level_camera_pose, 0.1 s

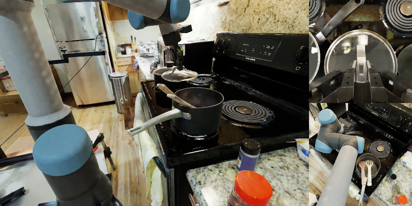R 106 166 711, 26 96 6, 19 1 -98, 16. Camera 404, -3 44 90, 100 8 0
R526542428526596506519501402016

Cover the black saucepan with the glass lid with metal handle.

R527565428526596506519500402000
